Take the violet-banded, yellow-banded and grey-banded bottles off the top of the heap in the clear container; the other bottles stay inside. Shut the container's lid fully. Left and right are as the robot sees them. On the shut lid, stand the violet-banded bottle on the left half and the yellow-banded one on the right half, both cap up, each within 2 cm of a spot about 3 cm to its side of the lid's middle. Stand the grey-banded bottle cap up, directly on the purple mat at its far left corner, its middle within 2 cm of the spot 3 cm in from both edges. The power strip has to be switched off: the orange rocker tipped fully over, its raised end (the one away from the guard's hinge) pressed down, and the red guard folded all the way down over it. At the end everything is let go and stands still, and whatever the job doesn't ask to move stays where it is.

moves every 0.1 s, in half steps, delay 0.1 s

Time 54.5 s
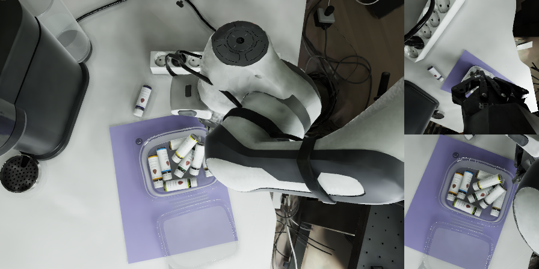C579 R505680287492599488570497429000e587539248

R446494486513500493540
R436498479517500491540
R450502482514498491540
R459506490513498490529
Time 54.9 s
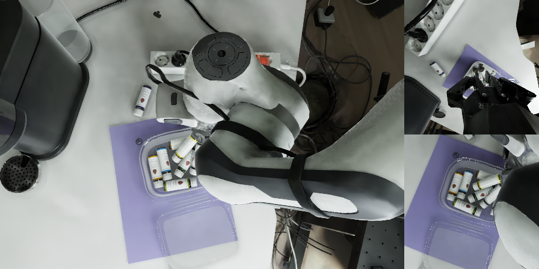C579 R498679284493599492570499428033e585540247

R469506500511498491516
R472502506511500491500
R473502504511500491500
R477500503511500491500
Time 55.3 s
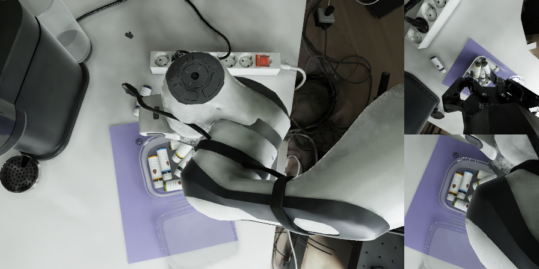C579 R493680281495600495570500429056e581543245

R479500502510500493500
R480500503510500493500
R482500504510500493500
R483498506510500493500
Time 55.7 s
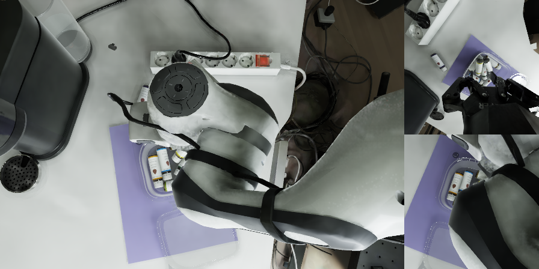C579 R490680279497600498570501429056e579544244

R489498509508500494500
R493498510506500494500
R497498511506500494500
R499498513506500494500
